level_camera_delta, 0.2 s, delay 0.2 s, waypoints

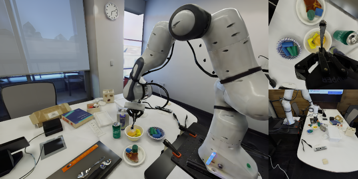R 23 496 701, -1 100 -1, -98 -1 20, 9. Camera 657, 1 34 94, 100 -4 0

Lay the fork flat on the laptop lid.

R472492454501504498491
